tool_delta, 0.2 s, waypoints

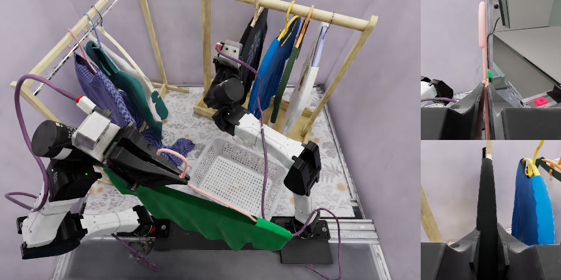R 82 490 599, 41 -21 88, 91 1 -42, 16. L -54 354 148, 89 -31 -34, -35 1 -94, 5. Camera 961, -1 85 52, 100 1 0

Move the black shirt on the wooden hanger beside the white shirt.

R503505472512499501484 L500500500500500500495
